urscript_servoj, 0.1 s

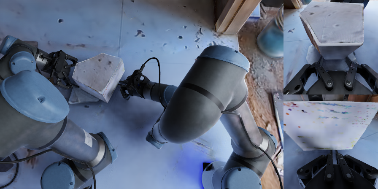R joints -33 -130 -134 50 97 -5, 405 134 28, 35 75 -56, 91 -42 -1, 12. L joints -51 -102 -120 -80 64 144, 417 311 58, -11 -65 -75, -99 15 1, 82. Camera 74 16 973, 29 2 -96, 3 -100 -1
servoj([-0.5768, -2.2758, -2.3436, 0.8737, 1.6942, -0.0932]) # right
rq_move(221) # right
servoj([-0.8988, -1.7861, -2.1002, -1.4007, 1.1086, 2.5105]) # left
rq_move(15) # left

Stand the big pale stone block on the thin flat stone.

servoj([-0.5733, -2.2743, -2.3272, 0.8665, 1.6971, -0.0954]) # right
rq_move(220) # right
servoj([-0.8909, -1.7823, -2.1032, -1.4000, 1.1157, 2.5023]) # left
rq_move(44) # left
